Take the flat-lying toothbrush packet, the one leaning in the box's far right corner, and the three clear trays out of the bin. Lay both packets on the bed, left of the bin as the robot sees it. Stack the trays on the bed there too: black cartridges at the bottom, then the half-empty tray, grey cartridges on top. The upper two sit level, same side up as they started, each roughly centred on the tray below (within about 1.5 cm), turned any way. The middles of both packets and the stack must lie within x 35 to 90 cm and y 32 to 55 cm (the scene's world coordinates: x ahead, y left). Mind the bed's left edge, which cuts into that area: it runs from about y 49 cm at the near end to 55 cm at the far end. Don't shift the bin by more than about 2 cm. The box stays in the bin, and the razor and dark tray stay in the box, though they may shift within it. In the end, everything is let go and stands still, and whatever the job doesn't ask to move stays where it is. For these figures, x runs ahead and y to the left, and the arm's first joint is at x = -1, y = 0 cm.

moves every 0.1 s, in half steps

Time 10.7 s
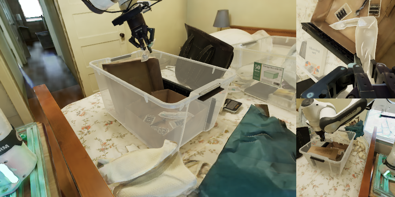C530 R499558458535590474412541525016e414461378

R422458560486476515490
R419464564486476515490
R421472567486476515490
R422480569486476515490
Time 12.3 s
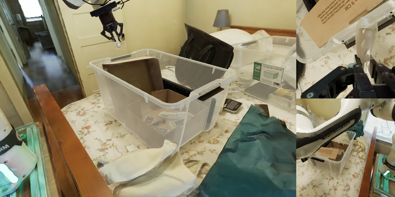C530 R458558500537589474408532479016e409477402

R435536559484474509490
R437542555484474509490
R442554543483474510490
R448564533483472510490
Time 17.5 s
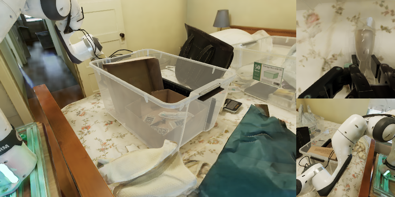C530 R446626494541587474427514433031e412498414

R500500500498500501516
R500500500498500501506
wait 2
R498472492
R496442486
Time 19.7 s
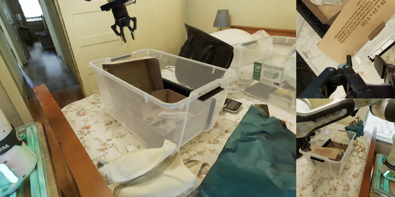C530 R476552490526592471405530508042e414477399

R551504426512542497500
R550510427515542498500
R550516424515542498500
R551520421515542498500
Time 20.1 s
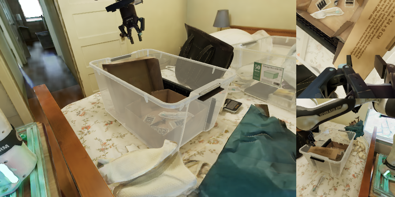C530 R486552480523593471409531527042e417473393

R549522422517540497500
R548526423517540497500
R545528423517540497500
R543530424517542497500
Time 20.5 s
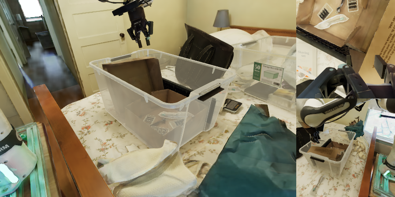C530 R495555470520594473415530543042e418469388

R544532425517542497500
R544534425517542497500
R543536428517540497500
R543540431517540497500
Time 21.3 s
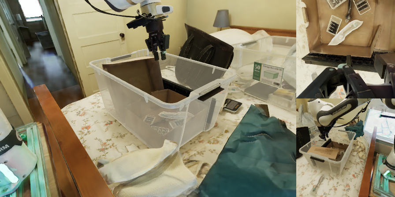C530 R513566446515597479439526575042e422466379

R537558441517542497500
R534564447519546496500
R532570451521550497500
R526582461523556496500
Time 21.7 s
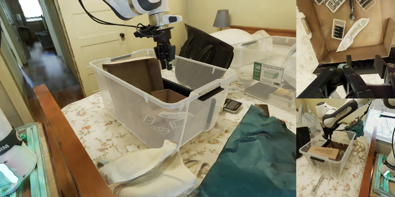C530 R520574437513598483458521588042e425466377

R521592469523558496500
R517602478520558495500
R512608486520558495500
R511612491520558495500
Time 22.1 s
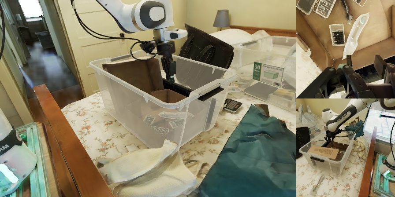C530 R523587432512599490484512598042e428468377

R510612494520560495500
R513610495520556495500
R513608495519552496500
R514608496515540498500
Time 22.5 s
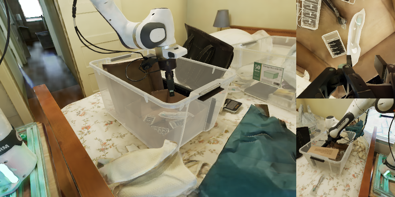C530 R524602430513599495509504600042e432473380

R514604496511530498500
R512582500506520499500
R511572503504514500500
R513560506504510500500
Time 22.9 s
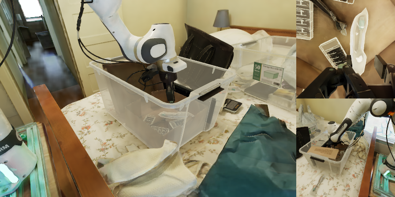C530 R525612429514599496516502599042e436477382

R514554508504508500500
R515550510503506501500
R514546508503506501500
R515542510503506501500
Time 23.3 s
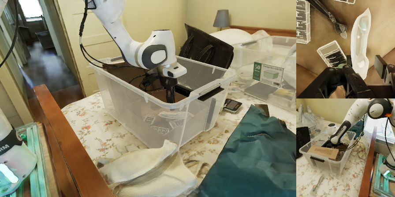C530 R525618429514599496517502599042e438481384

R515538510504506500500
R515536510504506500500
R514536508503506501500
R512536509503506501500
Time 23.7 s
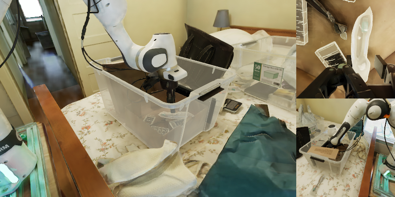C530 R526621428514599496517501598042e439483385

R511530510503506501500
R511524510503506501500
R510520508503506501500
R508516509504506500500
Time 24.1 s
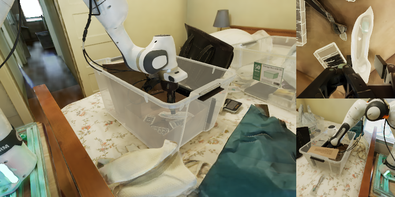C530 R526623429514599496517502599042e440484385

R508516509505506501500
R507516508504506502500
R507516508
R504512507
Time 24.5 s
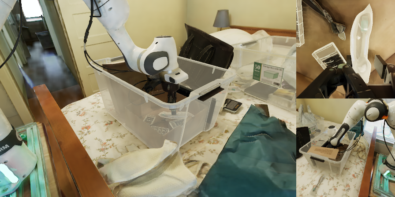C530 R527624429514599497519501598042e441485385

R501508506
R499502505
R498498504
R498496501
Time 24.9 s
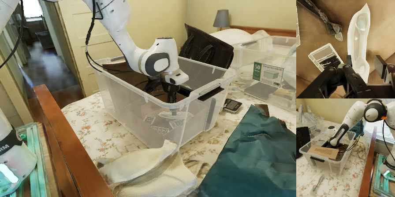C530 R528625430513599498520500598042e442486385

R496496498
R496496498
R495498496
R495498496
R495498496
R495498496
R495498496
R495498496
R495498496
R496496498
R496496498
R496496498
R499496498
R497506499500496500500
R496514500
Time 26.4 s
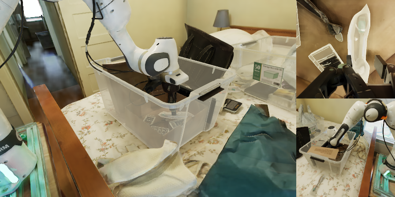C530 R527625430513599497520500598042e442486385

R496518500
R497522502
R499526503501494497500
R502530503501494497500
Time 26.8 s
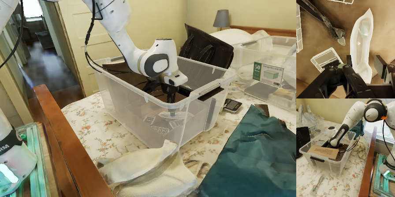C530 R526627429511599497520501598042e442487385

R505532504502494496500
R509532507502494496500
R511528507501494495500
R512522509503494494500
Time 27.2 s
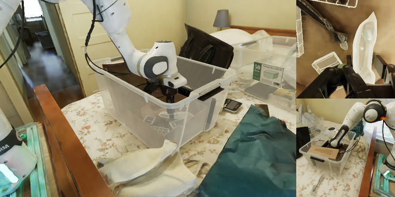C530 R525629428511599496520502598042e442487386

R515518510503494494500
R515514510503494494500
R515514510503494494460
R513516511503494494460
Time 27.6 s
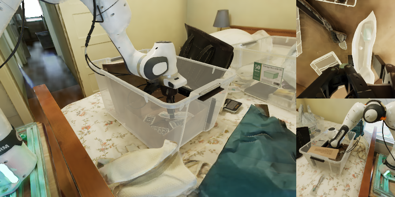C530 R525629429512599497519501598033e442488386

R511516507502496496462
R508512505501496497472
R508506505499496498483
R508504505499496498491
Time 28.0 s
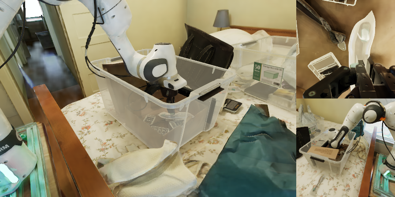C530 R526631429513599497518500598009e443489386

R508504505499498498491
R508504505499498498491
R506504503
R505504501
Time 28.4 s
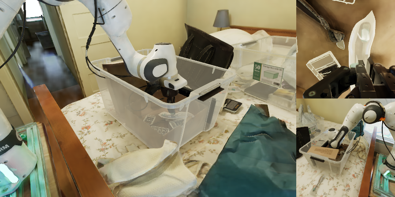C530 R526631429513599498518500598009e443489386

R504504502
R503504501
R503504501
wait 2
R491490496
R480476493
R468444493
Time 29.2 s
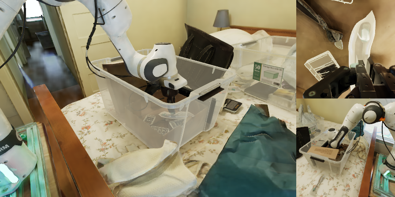C530 R526630430513599498517500599009e442488386

R457412490
R452370489500504500491
R446338488501508502491
R448366479498508504491
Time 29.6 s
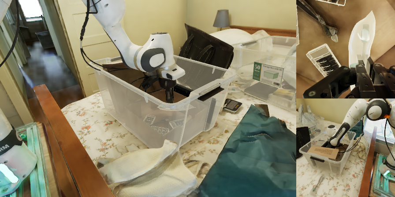C530 R525621433516599499516498599009e438483386

R448356475497514506491
R450348474497518506491
R455332475497522506491
R458366476498518504491
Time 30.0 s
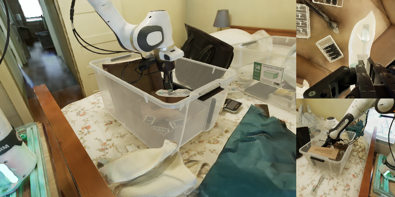C530 R523598434515599499520498598009e430471380

R461360477498520504491
R456358484496520505491
R453344495496522505491
R437342523496524505491
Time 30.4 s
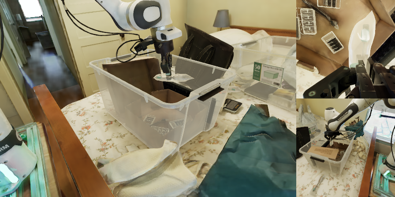C530 R521580435515599498527498596009e422464376

R424346545498524504491
R416378554498522504491
R418408553495520503491
R422432546495520503492
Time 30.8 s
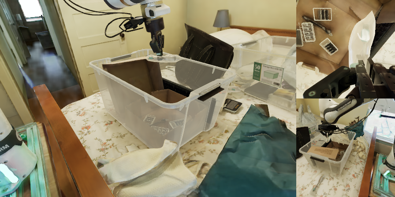C530 R511562446514599497534498594009e415460374

R426446544495520503491
R429452544495520503491
R428452547495518503491
R427454550497518502491
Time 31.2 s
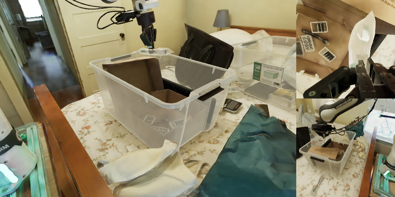C530 R503558455514599496539498592009e413459376

R427458553497518502491
R428462552495518503491
R428466552495518503491
R432470554495520503491
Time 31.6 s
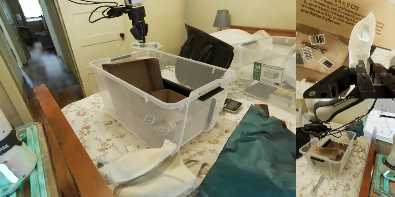C530 R492553467513599496545498589009e410460378

R434474557495520503491
R435480559495520503492
R436482561494518501491
R437482563494518501491
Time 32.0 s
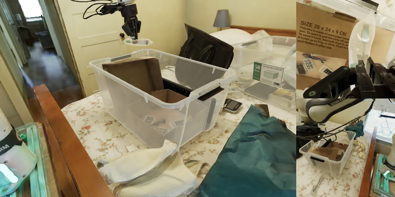C530 R482551478512599495550498586009e409462383

R435482564494518501491
R437482563494518501491
R437484563496520500491
R440486563496520500491
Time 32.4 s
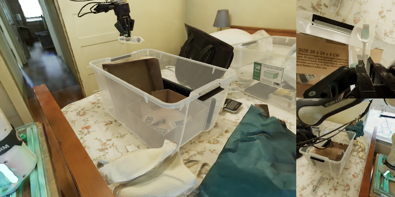C530 R473550490512599495555498583009e408465389

R438488564496520500491
R438490564495518503491
R439492566495518503491
R439496566495518503491
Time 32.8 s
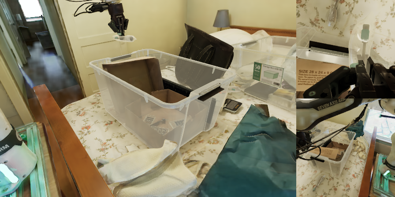C530 R463551500512599494560498580009e407471396

R438498569497518502491
R438506569497520502491
R438512569497520502491
R439518566496520505491
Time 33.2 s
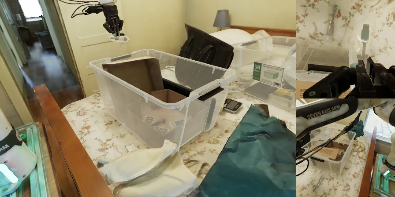C530 R454554511512599492564498577009e405478403

R445532560498518504491
R449546555498518504491
R455554550498520504491
R469564530499520505491
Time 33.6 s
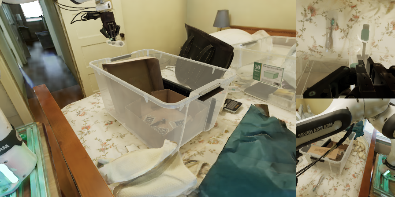C530 R448561519513599492568498573009e405487410

R482572513499520505491
R491576501500520507491
R502574492501520506491
R509576483503520505491
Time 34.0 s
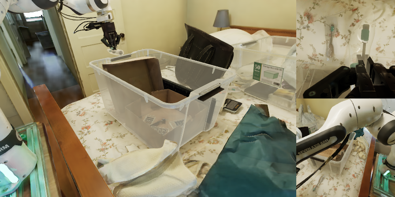C530 R447576521512599489573499569009e405494414

R514576473504520507491
R515578466504520507492
R513576462502520508491
R510576462502520508491
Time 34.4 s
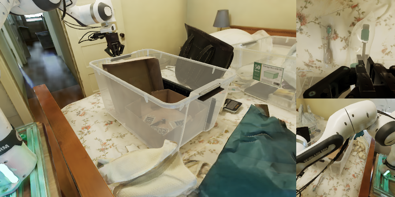C530 R451590518512599488576499565009e406496415

R509578464502520508491
R507580468503520505491
R507580468503520505491
R506582471503518505491
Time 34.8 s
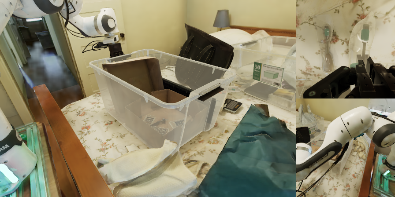C530 R453604514511599488580499561009e408498416

R504582475503516505491
R503576477504514507491
R502552483504512507492
R499542487503512505491
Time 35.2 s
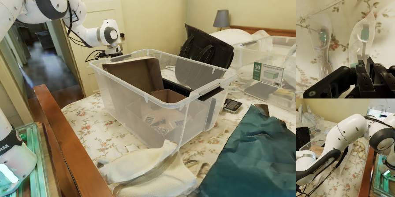C530 R454617511511599488581499559009e409503417

R499530491503512505492
R496526493503510505491
R495524496503510505491
R495520496503510505491
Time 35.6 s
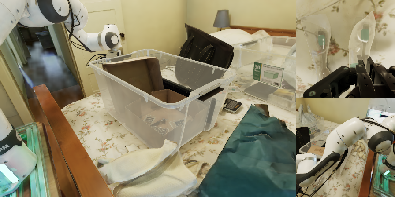C530 R455623511511599487581499558009e409505418

R496514498503510505492
R497510499503510505491
R497506499503510505491
R498506501503510505491
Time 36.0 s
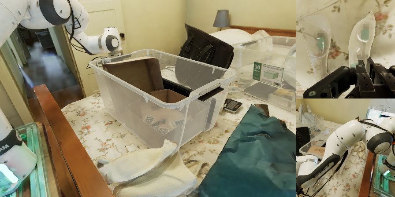C530 R454627510510599487581499558009e409507418

R499506503503510505492
R499502503503510505491
R500496504503510505491
R500492504505510504491
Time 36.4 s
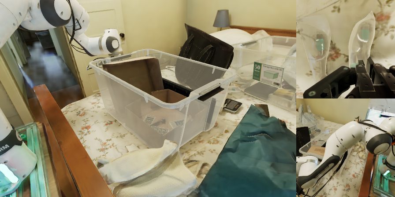C530 R455628510510599487581499558009e409508419

R499492503503510505491
R499492503503510505491
R498492501503510505491
R498492501503508505492
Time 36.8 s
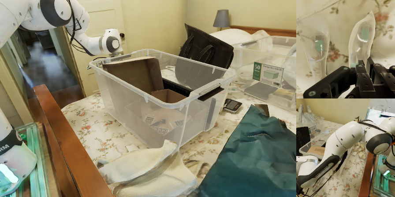C530 R455628510509599488583499556009e410508419

R498492501502506503491
R497494499
R497494499
R495496499
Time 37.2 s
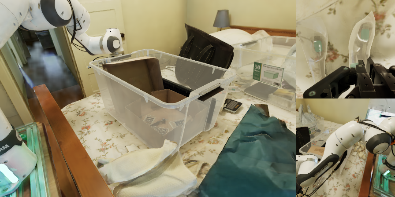C530 R455628510508599488584500555009e410508418

R495496499
R495496499
R496496498
R498496497
R498496497
R500496496
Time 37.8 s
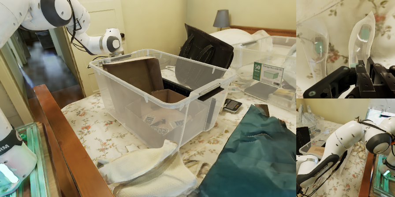C530 R454628511508599489584500555009e410508418

R500496496
R500498496
R499500494
R499500494
R499500494
